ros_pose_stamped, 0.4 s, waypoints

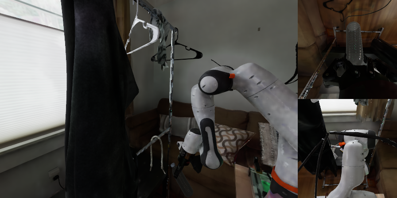R 454 -74 208, 28 1 -96, -1 100 1, 59. Camera 219 591 840, 57 -80 -19, -82 -58 1
pose: {position: {x: 0.4539, y: -0.0740, z: 0.2075}, orientation: {x: -0.006, y: 0.990, z: 0.004, w: 0.142}}
gripper: {position: 0.0588}

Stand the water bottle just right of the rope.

pose: {position: {x: 0.5427, y: -0.1495, z: 0.1871}, orientation: {x: -0.096, y: 0.964, z: 0.040, w: 0.247}}
gripper: {position: 0.0189}
